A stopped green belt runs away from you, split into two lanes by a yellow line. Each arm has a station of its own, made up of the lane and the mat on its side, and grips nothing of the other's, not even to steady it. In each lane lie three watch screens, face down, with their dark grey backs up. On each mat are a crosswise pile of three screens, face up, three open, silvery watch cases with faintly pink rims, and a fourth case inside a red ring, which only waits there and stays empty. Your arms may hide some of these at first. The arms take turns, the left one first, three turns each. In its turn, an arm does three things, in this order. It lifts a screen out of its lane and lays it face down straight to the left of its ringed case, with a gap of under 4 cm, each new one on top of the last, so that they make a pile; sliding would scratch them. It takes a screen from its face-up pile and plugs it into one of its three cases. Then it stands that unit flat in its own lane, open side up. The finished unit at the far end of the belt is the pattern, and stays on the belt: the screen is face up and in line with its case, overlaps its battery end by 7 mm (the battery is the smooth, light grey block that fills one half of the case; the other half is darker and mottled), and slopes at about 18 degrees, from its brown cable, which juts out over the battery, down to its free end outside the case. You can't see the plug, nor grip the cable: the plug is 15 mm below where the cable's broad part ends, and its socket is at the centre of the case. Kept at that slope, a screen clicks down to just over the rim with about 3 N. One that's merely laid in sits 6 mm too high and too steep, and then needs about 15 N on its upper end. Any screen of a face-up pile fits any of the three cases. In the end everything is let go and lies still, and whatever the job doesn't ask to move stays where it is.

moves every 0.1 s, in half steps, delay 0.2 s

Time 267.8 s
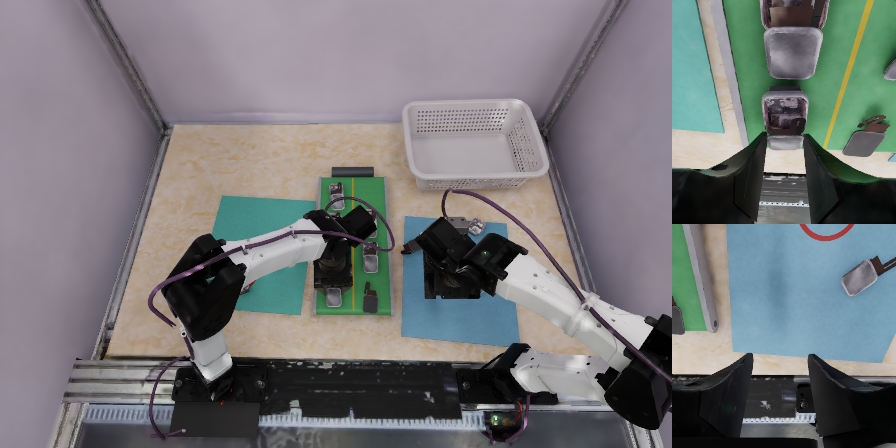C560 R549712331502592538600499498054 L490729339500599514600500500033

hold
hold
hold
hold
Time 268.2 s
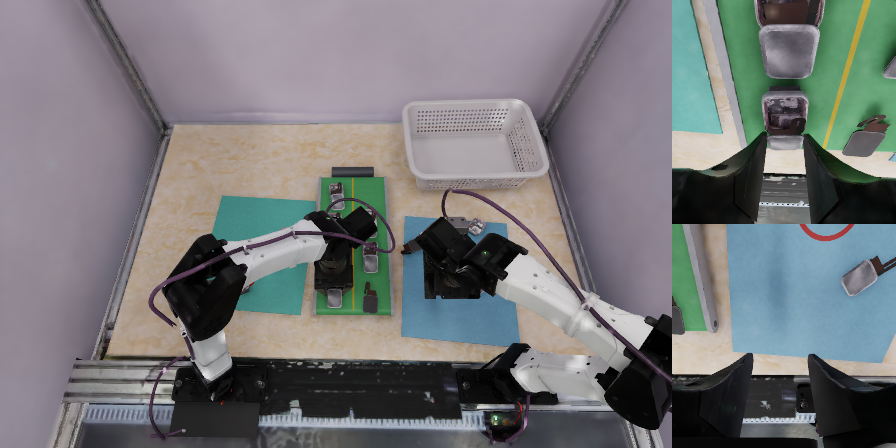C560 R549712331502592538600499498054 L491730339500599514600500499033

R500500500500500500492 L500496500502498501523
R500500500500500500492 L500496500500500500523
R500500500500500500493 L499498502500498500520
hold
L499486502
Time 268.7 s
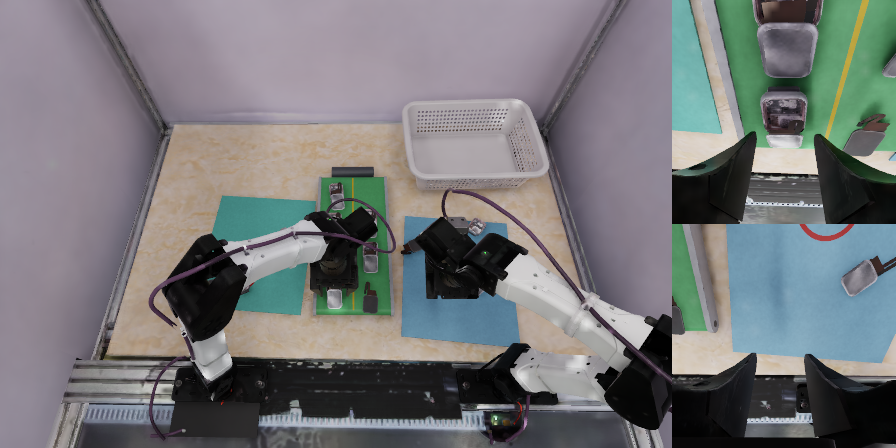C560 R549712331502592538600499498047 L491730339500599514600500499055

L499476502
L499450502
L503424505
R494500500 L494408505505498497500
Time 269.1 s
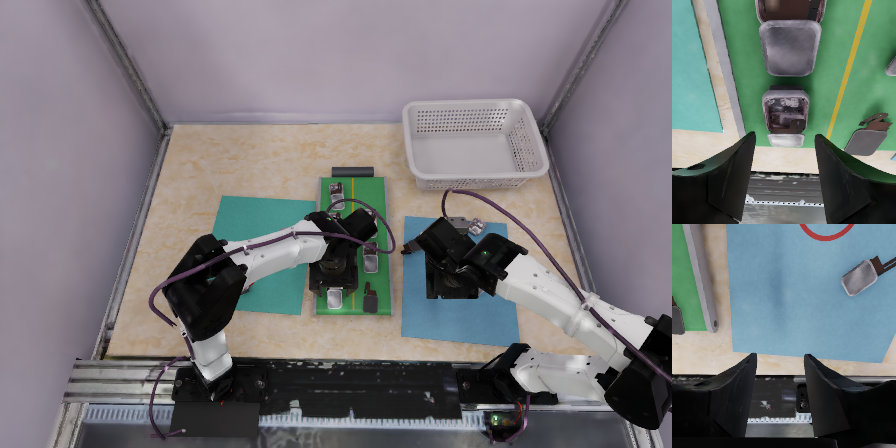C560 R549712331502592538600499498046 L490729338499599513600501499055

R487500500 L482404498507498498500
R457500503499502502500 L435422488513498500500
R429500507499504502500 L398438483518498502500
R386502515501510504500 L355460482527498502500
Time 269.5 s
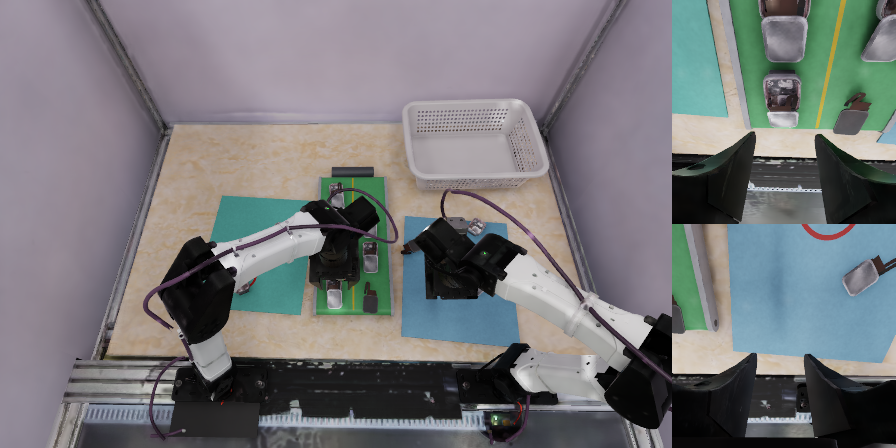C560 R547713330502593537600498499046 L490718338501599515600499499055

R361508522501514504500 L325476483532498504500
R352520525502518507500 L333486492534498504500
R353532528504520508500 L355488501534502504500
R386540523506520506500 L407490511528504505500
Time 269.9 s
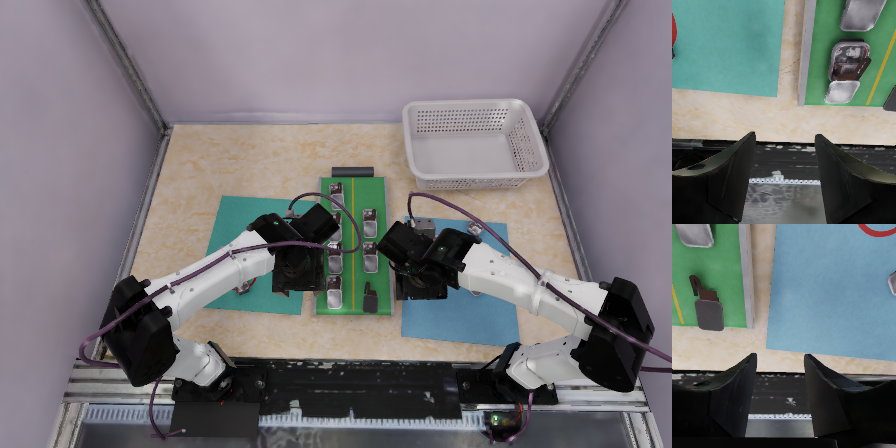C560 R531714331502594534600498500046 L470714333502597524600498500055

R414542521506518506500 L441496515519504506500
R452542519507514504500 L472500516513504506500
R474540517507510504500 L485502516509502505500
R487534515509508505500 L489500515507500504500
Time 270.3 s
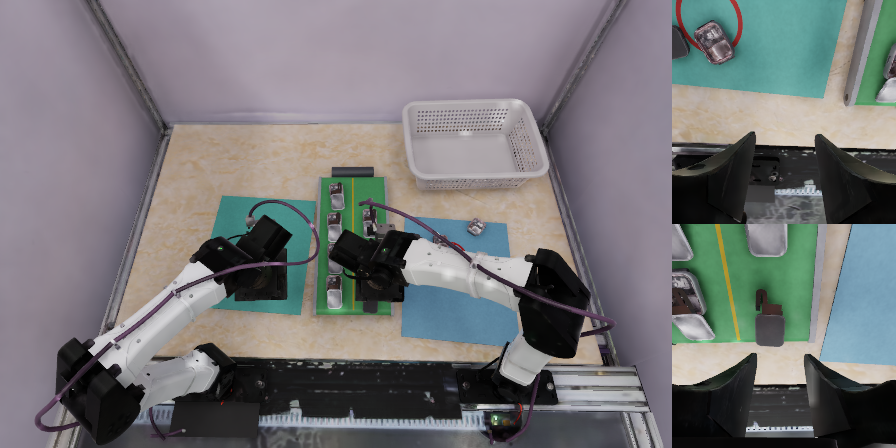C560 R513723332503595532600499494046 L455712331502594535600498499055

R495536511508506502500 L491496516508500502500
R505536506505504497500 L493496517508498502500
R505532504504504495500 L493496517508498502500
R507524504504502495500 L493496515506496500500
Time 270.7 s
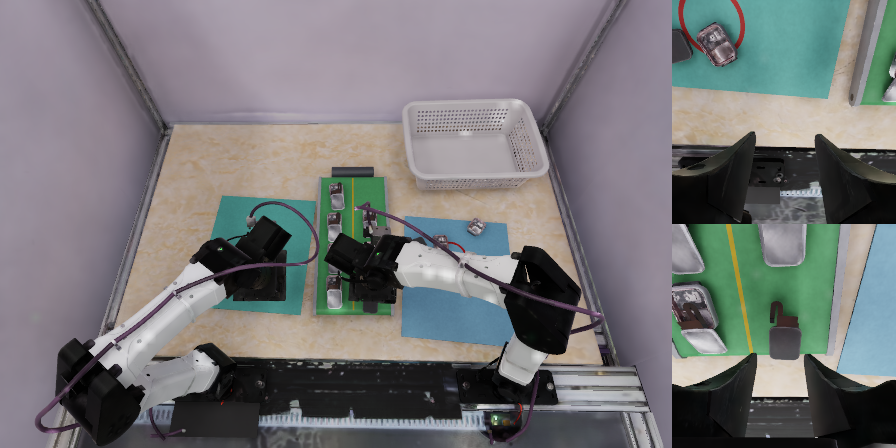C560 R510726334500594534600503492046 L455713331502594535600499498055

R510520503504502495500 L495496509
R512516502504502495500 L498498506
R513516500502502494500
R513514500502502492500
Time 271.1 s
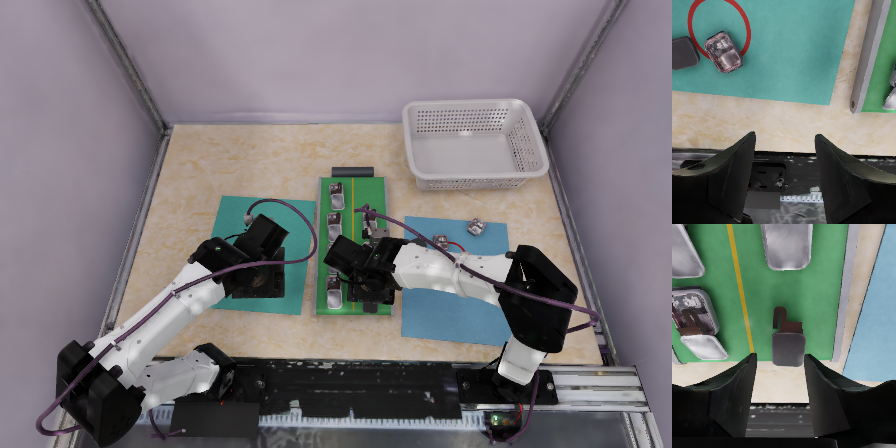C560 R509728334499594535600504492046 L454712333501593537600499499055

R515512500502502492500
R513512500502502494500
R509508499
R504504499
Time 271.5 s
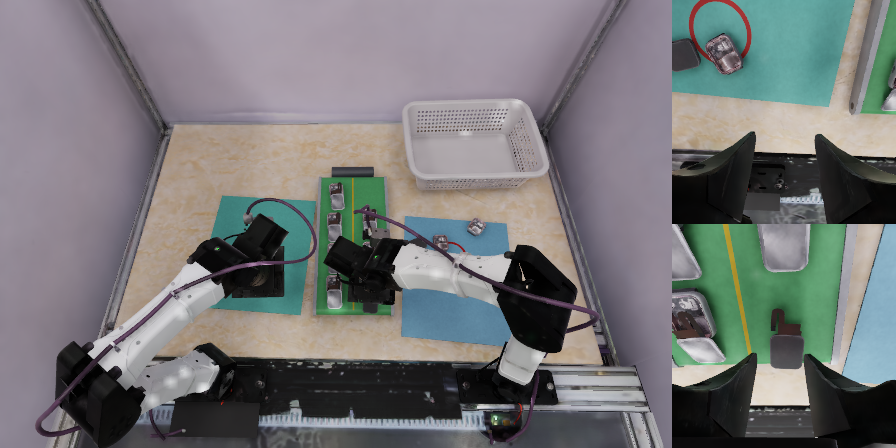C560 R510729334501594535600503491046 L454712333501593538600499499055

hold
hold
hold
R498504499
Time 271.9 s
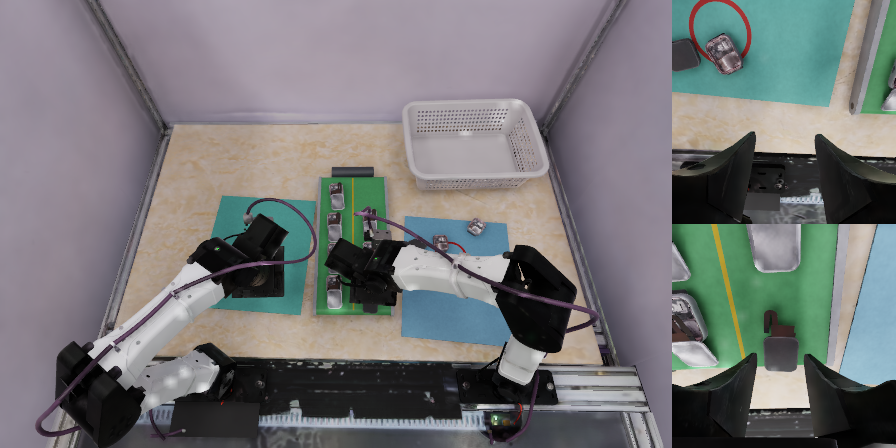C560 R511730334502593536600501491046 L454712333501593538600499499055

R498508499499500497500
R499512497
R501516498497500495500
R500508500
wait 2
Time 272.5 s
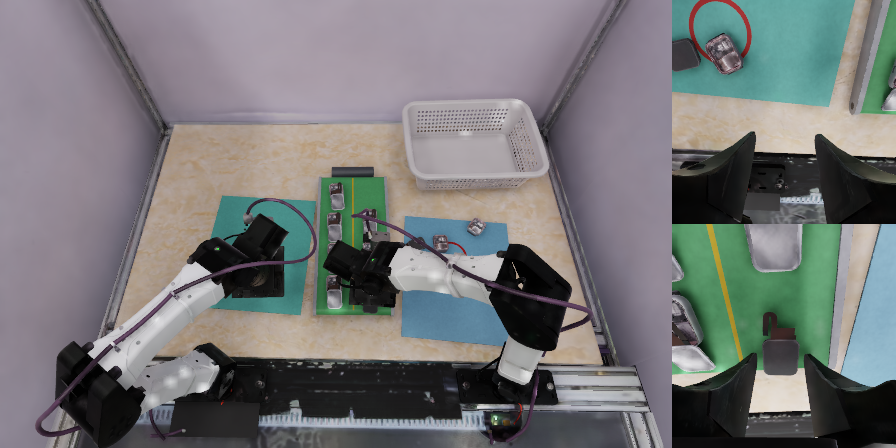C560 R511732334504594535600499491046 L454712333501593538600499499055

hold
R500500500498500499481
R500500500498500499481
R500500500498500499486
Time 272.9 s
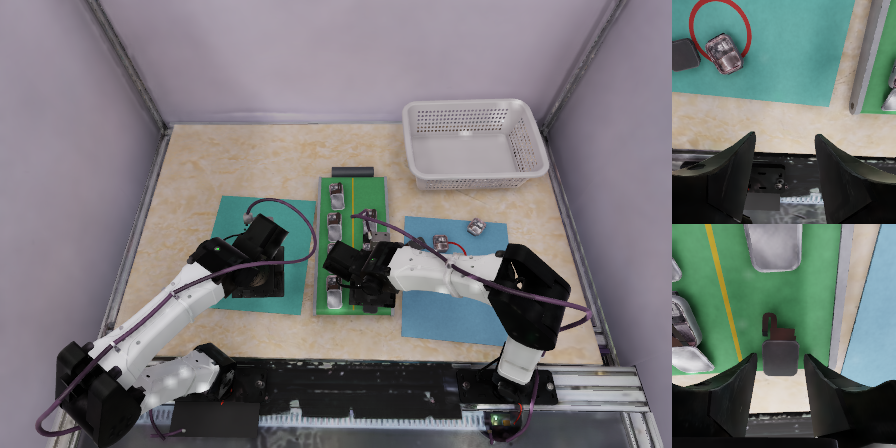C560 R511732334504594535600499491041 L454712333501593538600499499055

R500500500498500499495
R500492500498500499495
R500482500498500499495
R500462500498500499505
R497442501
R499432504500496500500
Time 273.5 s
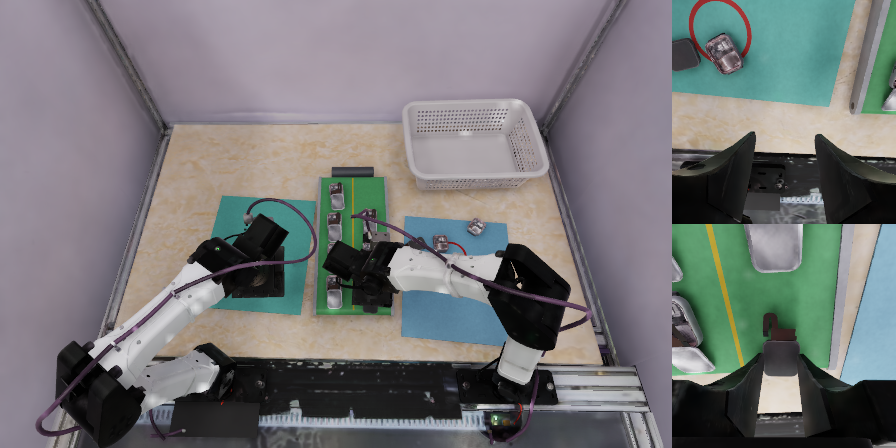C560 R511732334505594535600499491033 L454712333501593538600499499055

R503430505500492500500
R517444518500470500500
R528454530500450500500
R540460552501420503500
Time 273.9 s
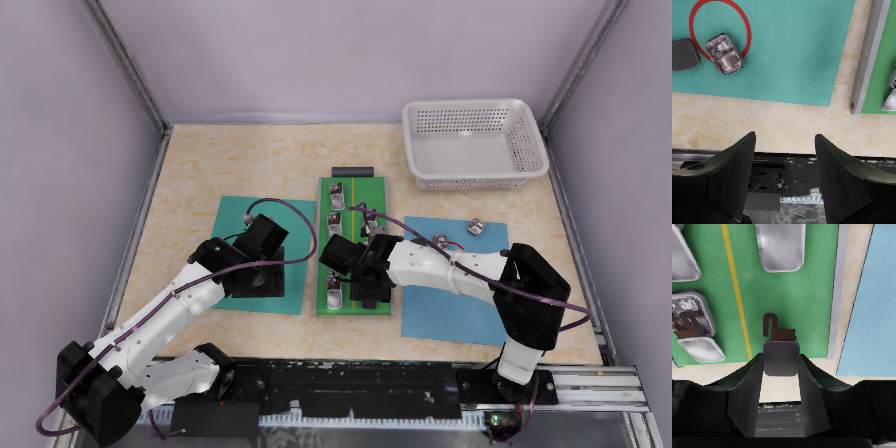C560 R510726335505594534600498492033 L454712333501593538600499499055

R551470566501398504500
R551480570501378504500
R544480573500366506500
R536480572501358509500
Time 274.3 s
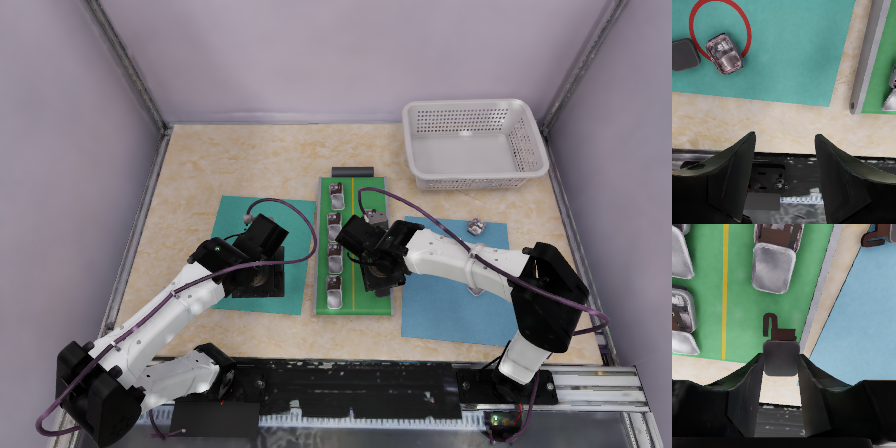C560 R520724343495594533596495528033 L454712333501593538600499499055

R534478573503354511500
R532478571502352513500
R530478572504350514500
R530482572502350513500
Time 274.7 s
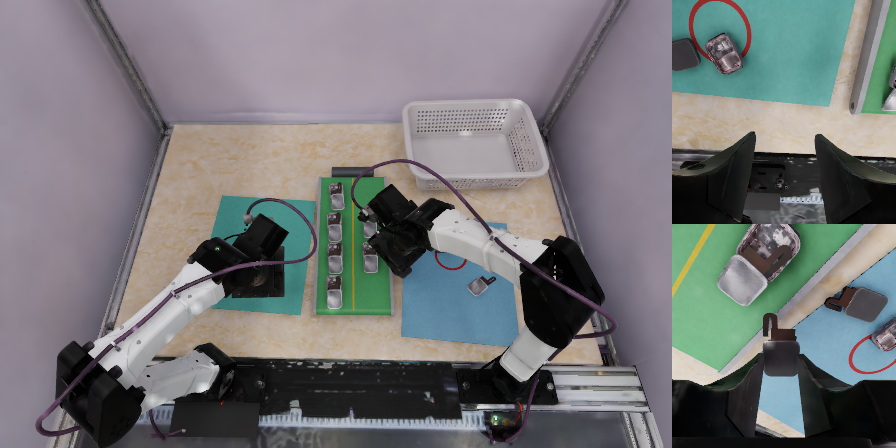C560 R529724354480596522564496577033 L454712333501593538600499499055

R534488565500350513500
R534502552498360512500
R531512541496372513500
R519522521495400515500
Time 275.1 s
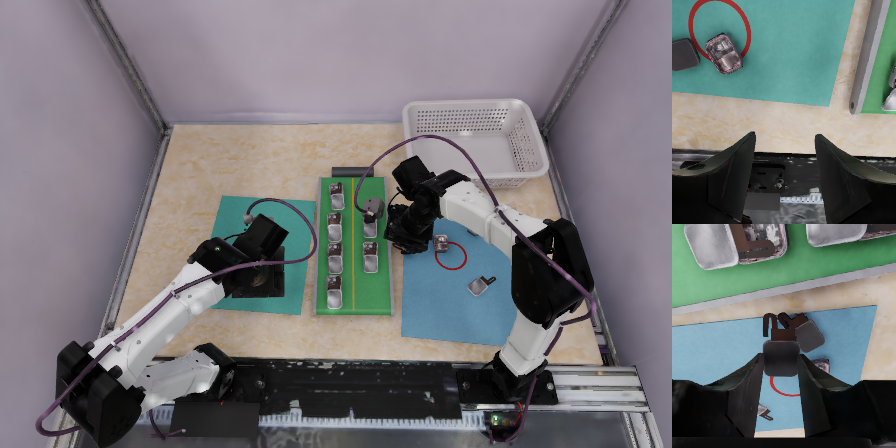C560 R536724365472596507514497599033 L454712333501593538600499499055

R506526508495426515500
R495524496497454518500
R487520496497472518500
R487516494497484516500
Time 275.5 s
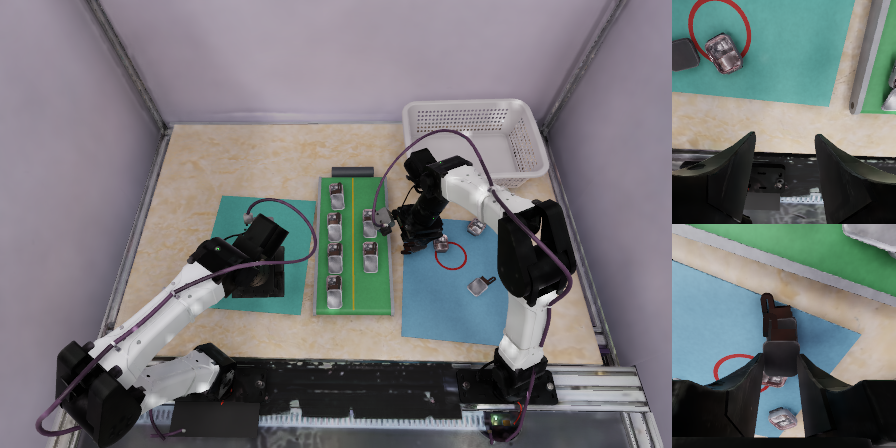C560 R542730370473596492468499595033 L454712333501593538600499499055

R487518494495492515500
R489512495495496515500
R489506495495498515500
R489500495495498515500
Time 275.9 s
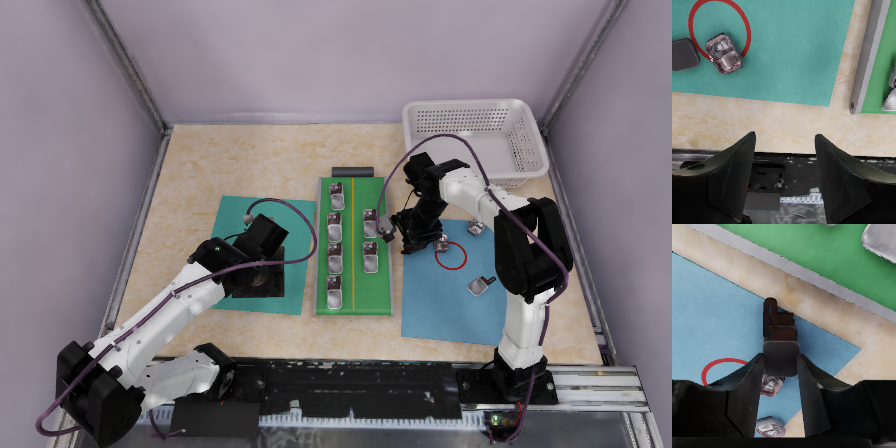C560 R541733370472596490462499593033 L454712333501593538600499499055

R490498493495498515500
R490498493493498515500
R490498493494498513500
R492496493494500513500
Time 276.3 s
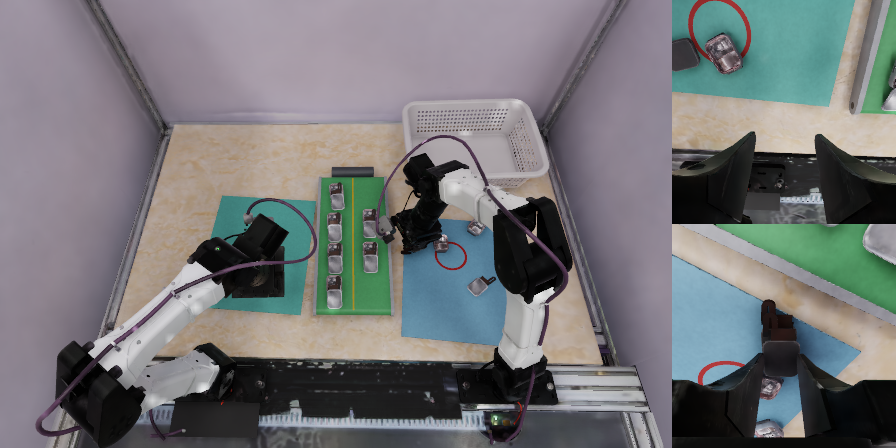C560 R541734371471595490462498592033 L454712333501593538600499499055

R492496493495500509500
R492498493496500507500
R495498494
R497498495
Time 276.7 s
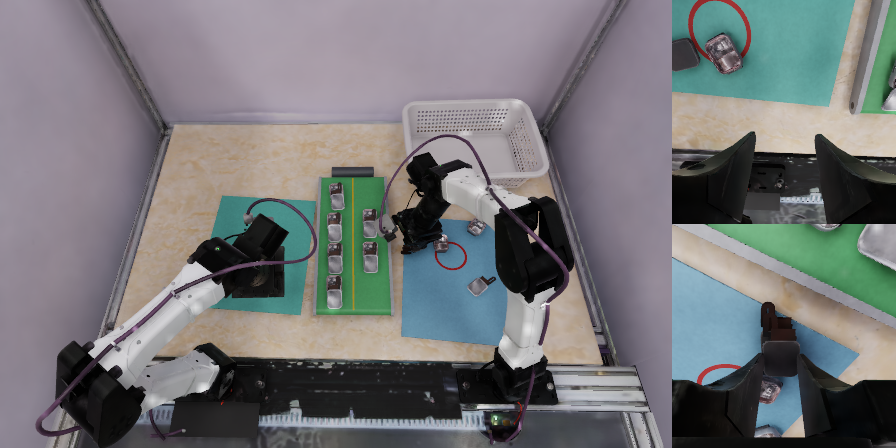C560 R540733370467594489462497592033 L454712333501593538600499499055

R501500496
R503500497
hold
hold
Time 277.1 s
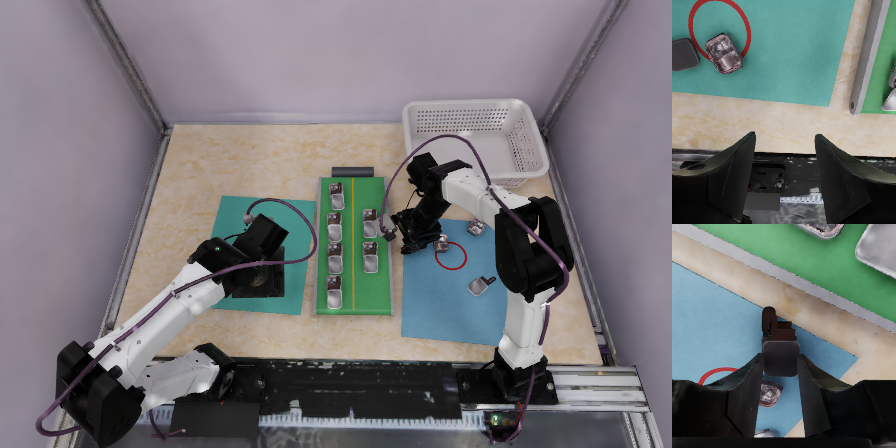C560 R540733370466593488462498592033 L454712333501593538600499499055

hold
R502506501
R504512501499500497500
R504518501
R504518501497500497500
R504514501
R503508505
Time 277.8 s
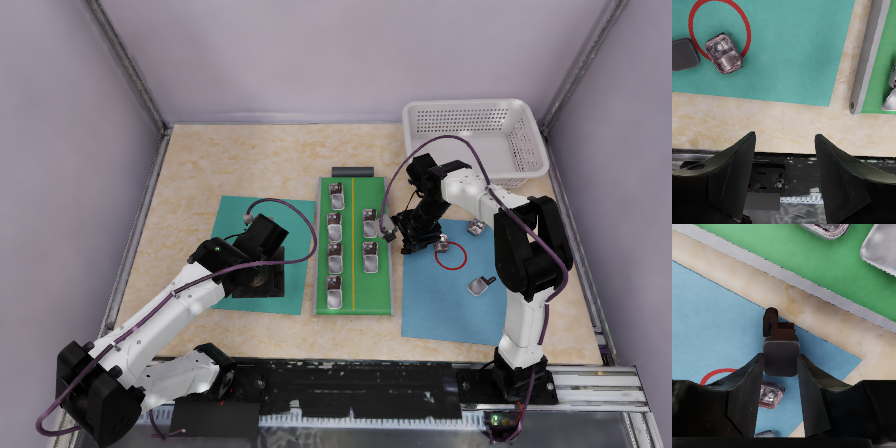C560 R540734369466593487462499592033 L454712333501593538600499499055

R503504505
R502502507
R502502507
R503502505
R502500507
R500500506
R500500506
R500500506
R500498506
R500498506
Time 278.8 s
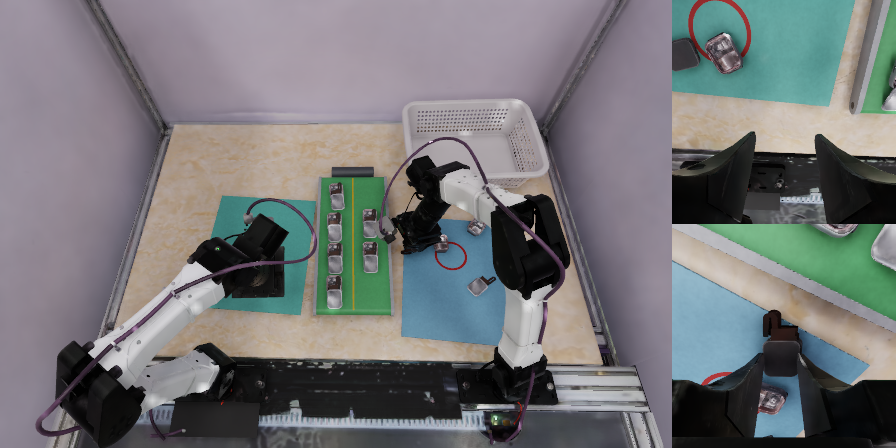C560 R540736369467593485462501592033 L454712333501593538600499499055

R501498504
R501498504
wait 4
R499498502500500500515
R499498502500500500515
R499498502500500500513
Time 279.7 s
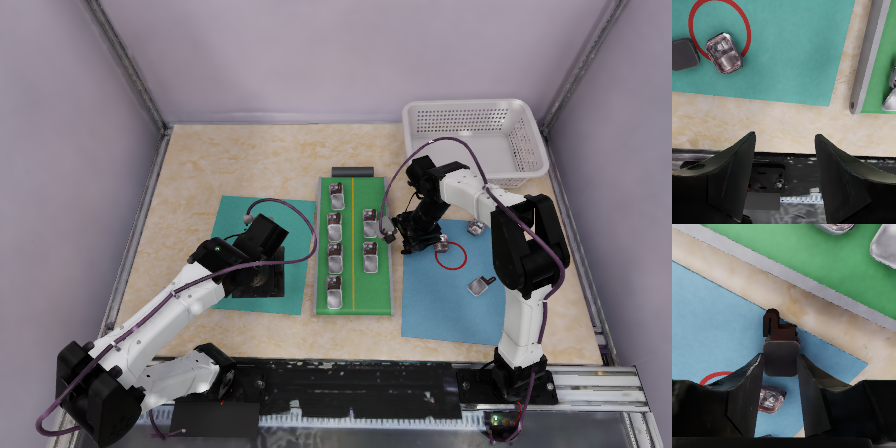C560 R540736369467593486462500592034 L454712333501593537600499499055

hold
hold
hold
hold
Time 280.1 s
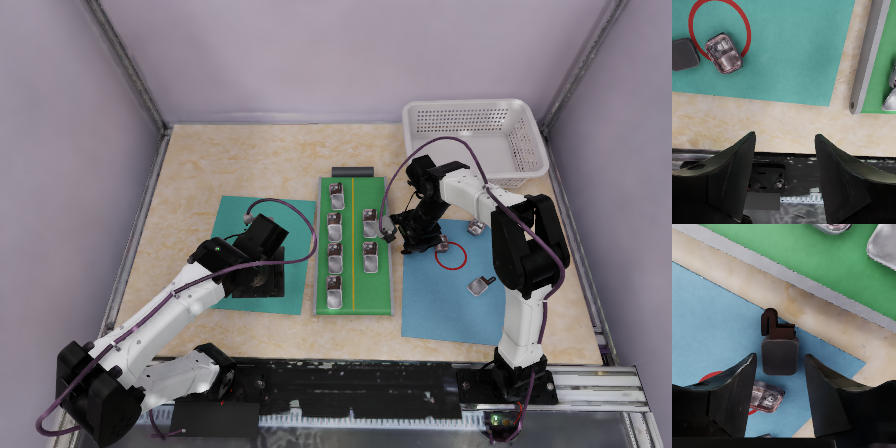C560 R540736370467593487462500592047 L454712333501593537600499499055

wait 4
R501490498
R501482498
R501464496
R502450494
R502444492498504499500
R505442491498508499500
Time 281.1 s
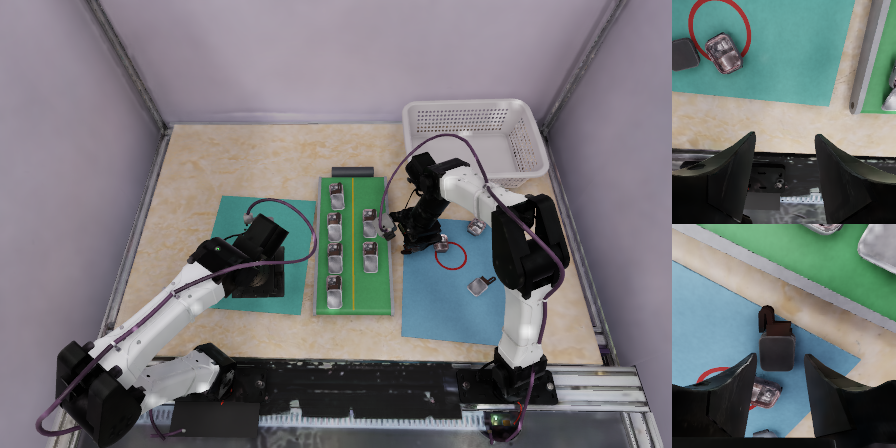C560 R540734371467593486462500592047 L454712333501593537600499499055

R515456484496530499500
R524466476492552498500
R538470472491582495500
R546478466487604494500
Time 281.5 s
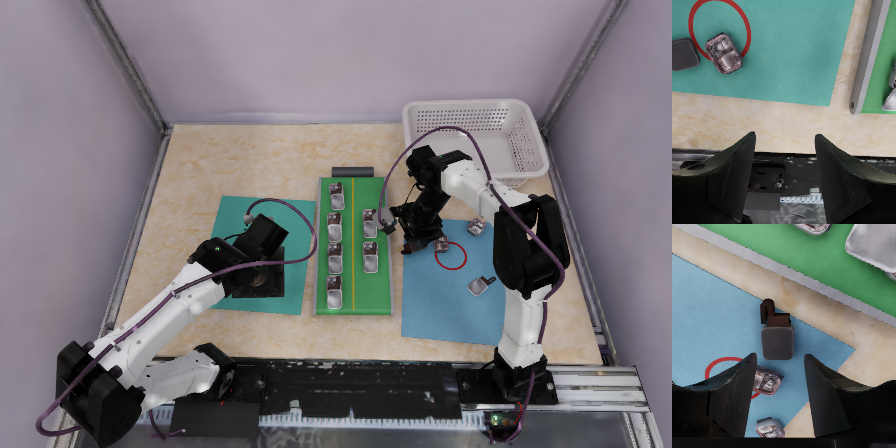C560 R540729371467593486466502594047 L454712333501593537600499499055

R550484467486620491500
R551488472486628491500
R549490476488632492500
R549492476488634492500
